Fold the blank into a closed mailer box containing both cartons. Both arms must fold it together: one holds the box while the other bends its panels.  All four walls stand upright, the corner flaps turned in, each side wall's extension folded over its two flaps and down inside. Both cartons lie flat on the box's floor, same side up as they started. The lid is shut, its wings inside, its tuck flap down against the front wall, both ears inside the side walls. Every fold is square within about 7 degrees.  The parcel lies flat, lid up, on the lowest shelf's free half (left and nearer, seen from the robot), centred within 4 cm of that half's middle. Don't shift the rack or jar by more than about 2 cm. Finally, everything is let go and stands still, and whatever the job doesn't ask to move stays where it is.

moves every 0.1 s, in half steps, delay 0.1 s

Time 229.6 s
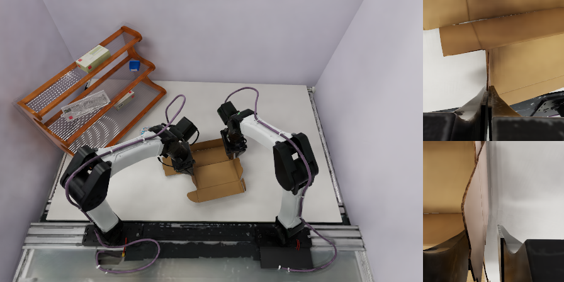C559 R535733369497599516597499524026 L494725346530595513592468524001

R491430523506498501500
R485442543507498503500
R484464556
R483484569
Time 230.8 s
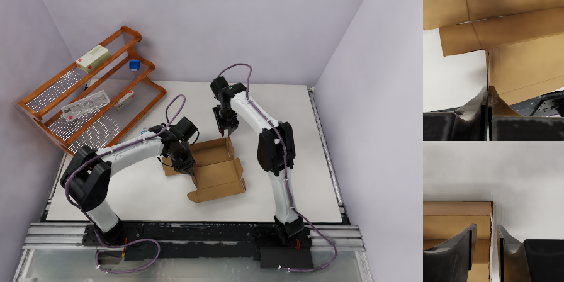C559 R527725392496598518597499526024 L494725346530595512592468524001

R449498517504504502491
R441500513507504503489
R430500510507504503494
R444512506507504503500
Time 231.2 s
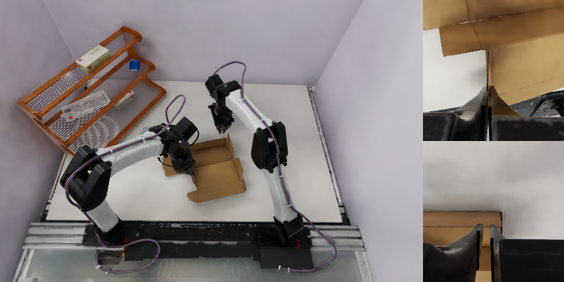C559 R521726394495598518596500527008 L494725346530595512592468524001

R461522507506506501500
R479530504506508501500
R482538509506510501500
R483530511507508503500
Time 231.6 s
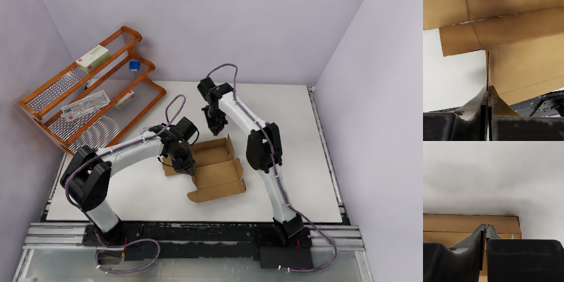C559 R516729393495598517596500528005 L494725346530595512592468524001

R481512518509508503500
R484504508511506502500
R489500495509506503500
R493498483509506503500
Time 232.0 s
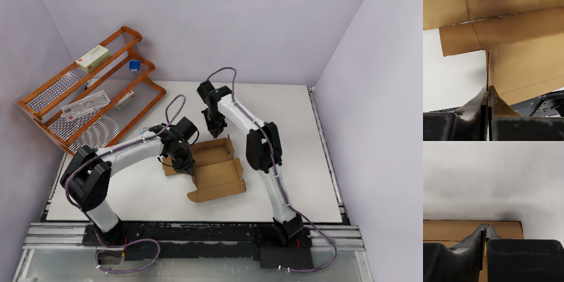C559 R516733392496599516596500527005 L494724346530595512592468524001

R492480484513506506500
R484458501520506508500
R481452508521506510500
R483462504517506508500 L498500504
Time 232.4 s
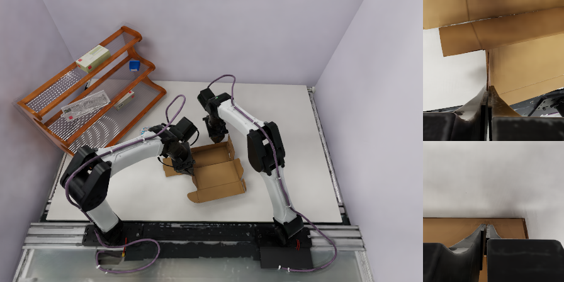C559 R518736387498599514596499527005 L494724345531594511591467523001

R488472501513506506500 L498500504
R491474497513506506500 L498500504
R491474497511506505500 L498500504
R492474491509506503500 L498500504
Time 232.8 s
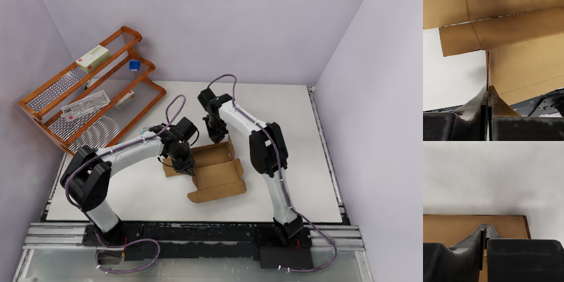C559 R518735386496598517597499526005 L495724345531594511592467523001

R492474488508504504500 L498500504
R491476489508504504500 L498500504
R491476489507504503500 L499500506
R490476492505504504500 L499500506
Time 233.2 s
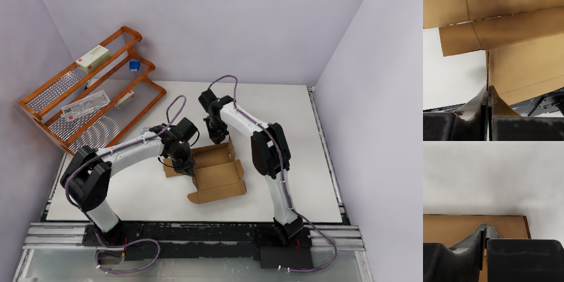C559 R518735385496598519597499526005 L495724344531594510592467523001

R490476492504504502500 L499500506
R490476492504504502500 L499500506
R490476492504504502500 L499500506
R490478492 L499500506
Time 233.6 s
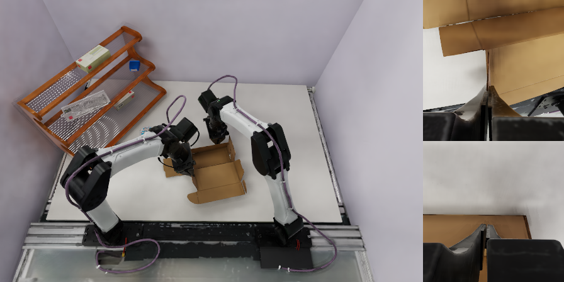C559 R518734385496598520597499525004 L495724344531594510592467523001

R493482493 L499500506
R498492497 L499500506
L501500504
R504506499
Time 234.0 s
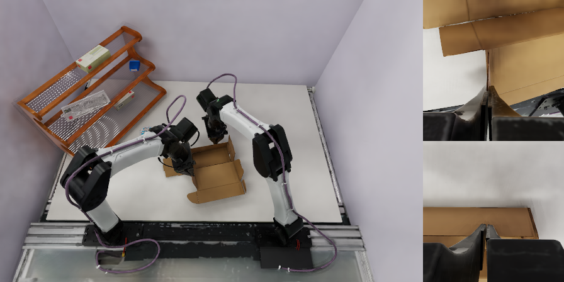C559 R516731385495597522597500524004 L495724345531595511592468523001

R504506499
R504506499
R504506499
R504506499
R503506501
R503506501
R503506501
R503506501
R502504496
R503506491
R504504485
R507504481
R508500483
R508498483
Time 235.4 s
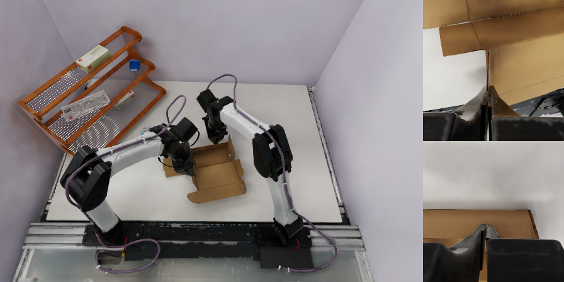C559 R516732385494597523597500524004 L495724345531595511592468523001

R507498481
R508498483
R508498483
R508498483
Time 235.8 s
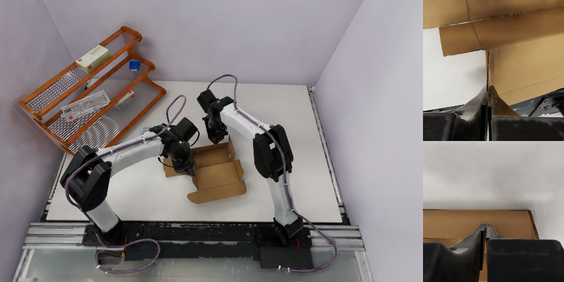C559 R516732385495597523597500524004 L495724345531594511592467523001

R504498485
R503498486 L498500504
R502498489 L498500504
R502498489 L498500504
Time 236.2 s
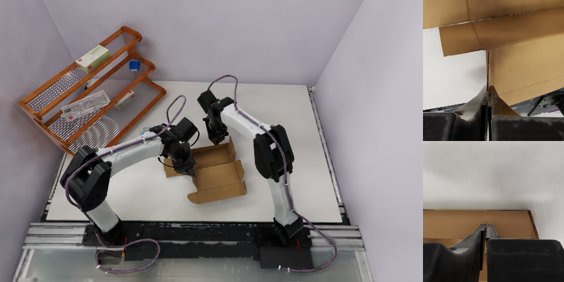C559 R517732384495597523597499524004 L495724344532594510592467523001

R501498490 L498500504
R501498490 L498500504
R499498491 L498500504
R498498494 L498500504
R498498494 L498500504
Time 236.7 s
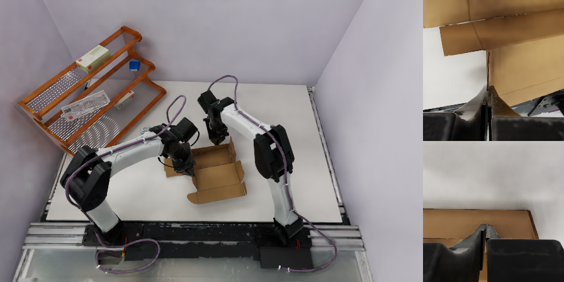C559 R518732383496597523597498523004 L495724344531594510592467523001

R498498494 L498500504
R498498494 L499500506
R498498494 L499500506
R497500495 L499500506
R497500495 L499500506
R498500497 L499500506
R498500497 L499500506
R498500497 L499500506
R498500497 L499500506
R498500497 L499500506
R498500497 L499500506
R496496508 L499500506
R492492517 L499500506
R491488525 L499500506
R488490537 L499500506
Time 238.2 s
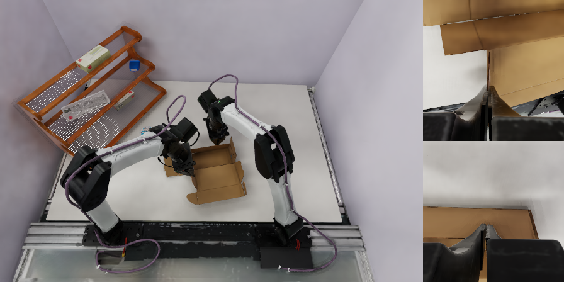C559 R517729383496597522597499524004 L495724344531595510592467523001

R491496537
R495500539 L504498499
R499496539 L507496496
R499486542 L508498494
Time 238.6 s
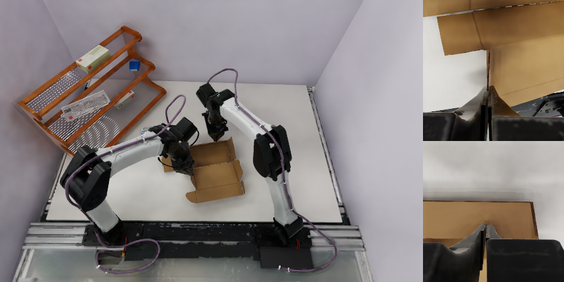C559 R516724384495598520597500524004 L494725346529595513592469523001

R500496526492500510500 L507496493
R502508513482500519500 L508498490
R501518516477500527500 L503500469490510499500
R498518526477500534500 L501502458487512502500
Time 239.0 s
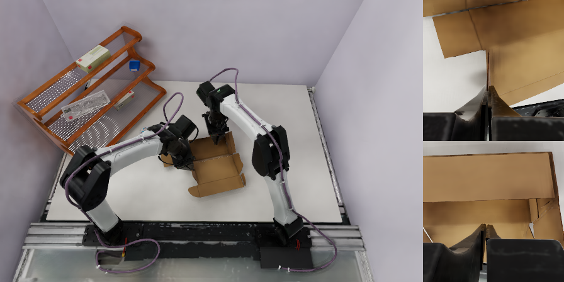C559 R516720376493600504597506525004 L494724351530593520590466525001

R499518534481502537500 L500502460487512502500
R495520537482502538500 L497502463487510502500
R490522533495500529500 L498502468488510501500
R489528531507500522500 L501500476493508500500
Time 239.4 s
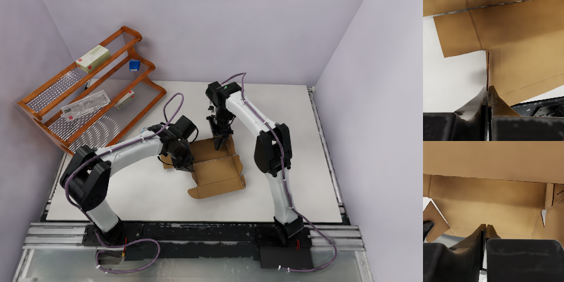C559 R517719369479596482595524519004 L494724348530594516591467526001

R493534543516500513500 L500500486496506501500
R492526549527500511500 L499500496
R487512564536500515500
R488512561538502513500 L501500504
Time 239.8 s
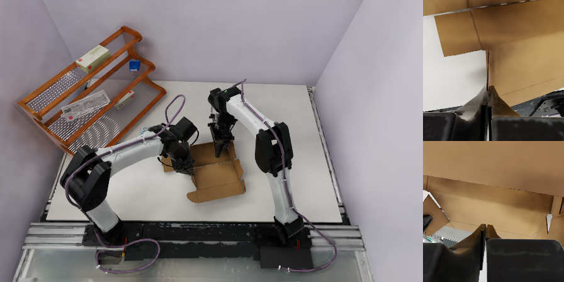C559 R518722363477593472595528516004 L494725345530595512592468524001

R483512569539502512500 L502500506
R482516570538502511500 L501500504
R480518571537502512500 L502500506
R482520567535502510500 L501500504
